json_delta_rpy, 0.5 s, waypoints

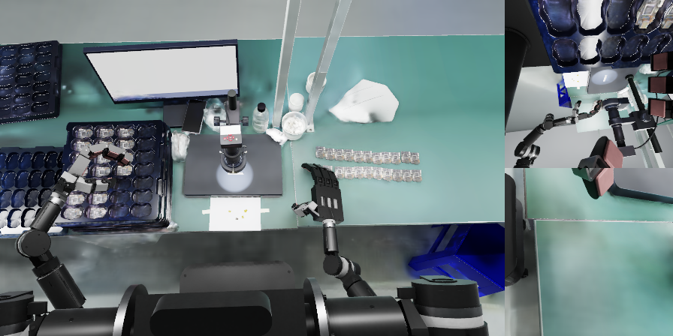R 443 -273 37, 58 80 -16, 56 -53 -63, 117, tips -37 85 166, 68 209 226, 67 236 200, 64 257 170. L 459 359 331, 25 -88 40, -61 18 77, 86, tips -26 -96 161, 0 -184 190, -5 -210 167, -5 -228 136. Camera 60 -48 1466, 34 -2 -94, -4 -100 1

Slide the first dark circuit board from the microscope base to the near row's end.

{"right": {"position": {"x": 0.8, "y": -5.1, "z": 0.3}, "rotation": {"roll": 0.0, "pitch": 0.0, "yaw": -0.5}, "thumb": {"thumb_x": 0.4, "thumb_y": 0.0, "thumb_z": 0.3}, "middle": {"middle_x": 0.1, "middle_y": -0.1, "middle_z": -0.1}, "ring": {"ring_x": -0.1, "ring_y": 0.0, "ring_z": 0.0}}, "left": {"position": {"x": -0.1, "y": -0.1, "z": -0.1}, "grip": 0.70, "thumb": {"thumb_x": 0.8, "thumb_y": -0.4, "thumb_z": -0.4}, "index": {"index_x": -0.1, "index_y": 0.1, "index_z": -0.1}, "ring": {"ring_x": -0.1, "ring_y": 0.1, "ring_z": -0.1}}}
